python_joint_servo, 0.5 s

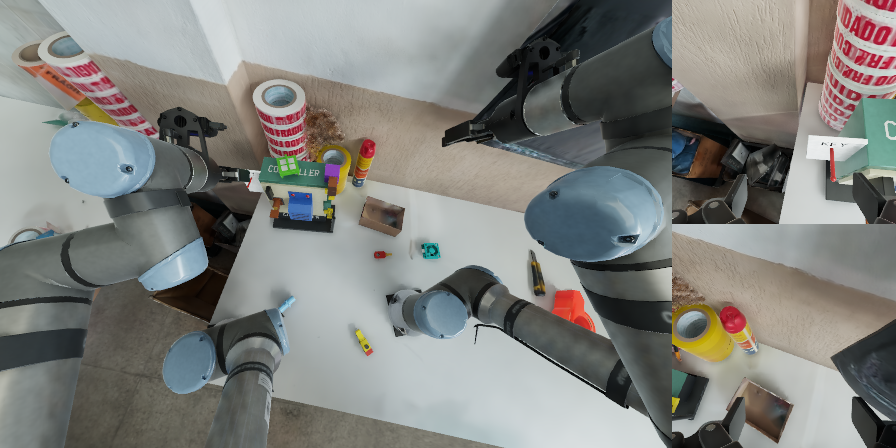R joints -71 -53 -111 -78 81 15, 374 -363 426, 49 0 -87, 1 -100 1, 87. L joints -82 -57 -127 -53 85 15, 410 208 321, 54 -1 -84, -12 -99 -7, 87. Camera 69 6 762, 37 -13 -92, -15 -99 7
right.servo_j([-1.243, -0.929, -1.936, -1.359, 1.414, 0.268])
right.gripper.move(0.087)
left.servo_j([-1.429, -1.002, -2.218, -0.926, 1.487, 0.258])
left.gripper.move(0.087)

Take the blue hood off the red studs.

left.servo_j([-1.951, -1.067, -2.456, -0.494, 1.695, -0.119])
